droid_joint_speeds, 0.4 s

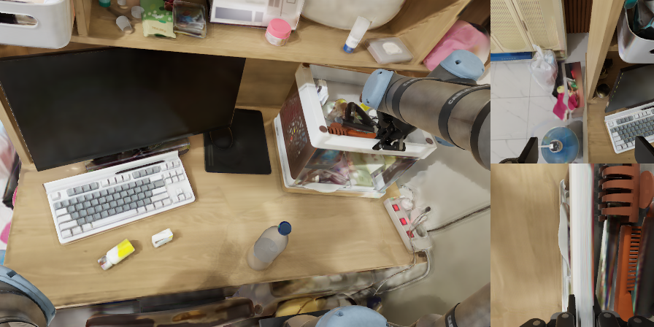R joints -111 -106 -111 -48 91 -105, 470 -619 287, 8 -1 -100, 99 -11 8, 16. L joints -44 -53 -111 -85 70 41, 373 368 627, 49 2 -87, 2 -100 -1, 88. Camera -7 10 947, 51 -29 -81, -16 -96 24

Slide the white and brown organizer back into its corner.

[-0.15, -0.13, 0.18, -0.05, 0.03, -0.29, 1.00, 0.00, 0.00, 0.00, 0.00, 0.00, 0.00, 0.00]
